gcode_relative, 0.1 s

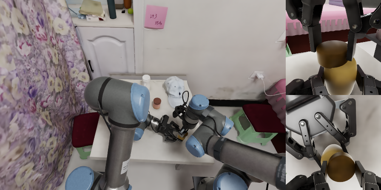R 298 -189 85, 0 0 -100, 73 -68 0, 46. L 289 -181 41, -32 -91 -25, -94 33 0, 49. Camera -95 45 896, 64 3 -77, 5 -100 0

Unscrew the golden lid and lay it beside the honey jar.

T1 G91 G1 X-0.2 Y-0.1 Z0.5 A0.1 B-0.1 C10.8 S6.7
T2 G91 G1 X0.1 Y0.5 Z-0.9 A0.3 B0.0 C0.0 S9.0
